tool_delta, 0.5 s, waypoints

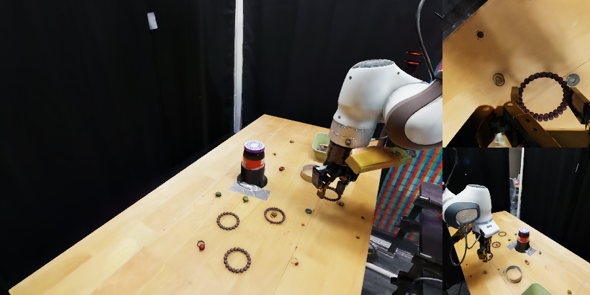R 300 424 485, -2 100 2, -96 -1 -27, 59. Camera 484, 0 50 87, 100 1 0

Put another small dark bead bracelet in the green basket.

R333377472501503499460
